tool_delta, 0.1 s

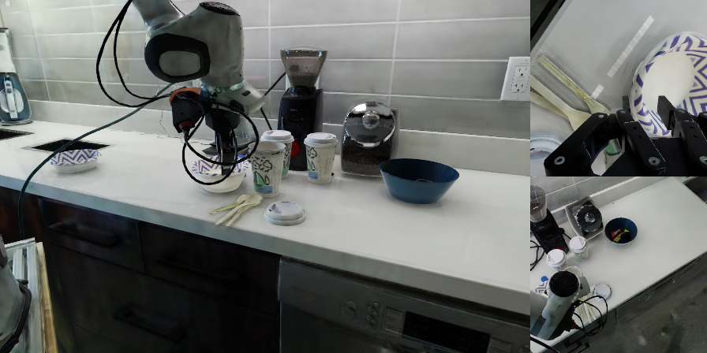R -97 255 770, -5 94 33, -24 -33 91, 34. Camera 338, 0 35 94, 100 1 0

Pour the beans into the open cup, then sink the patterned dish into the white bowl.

R501500493500500500514
